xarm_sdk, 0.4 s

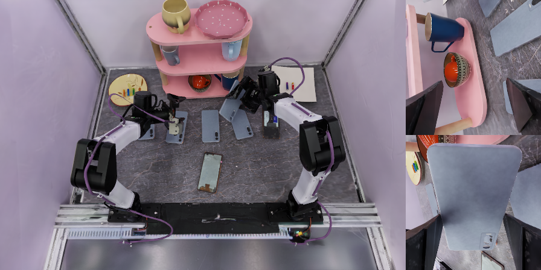R 437 -100 130, 60 52 -61, -15 -68 -72, 80. L 386 117 149, 34 -87 -37, -57 13 -81, 85. Camera -166 -2 989, 46 4 -89, 0 -100 -4
right.set_servo_cartesian([436.8, -100.1, 129.6, -130.3, -19.1, -33.9])
right.set_gripper_position(797)
left.set_servo_cartesian([386.2, 117.2, 149.3, -114.4, -26.7, -147.2])
left.set_gripper_position(844)

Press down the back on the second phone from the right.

right.set_servo_cartesian([429.3, -162.9, 95.9, -156.3, -26.0, -25.1])
right.set_gripper_position(674)
left.set_servo_cartesian([382.9, 170.7, 124.4, -135.0, -31.6, -125.4])
left.set_gripper_position(850)
